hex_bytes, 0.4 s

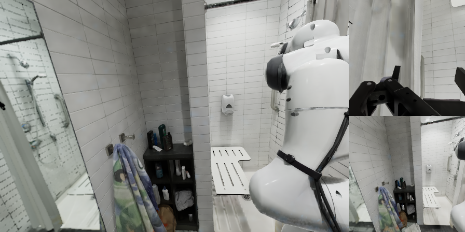R 784 93 889, 43 65 62, -83 2 55, 74. Camera 757, -3 26 96, 99 11 0

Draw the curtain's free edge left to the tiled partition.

7637FA8BC8077CF805225
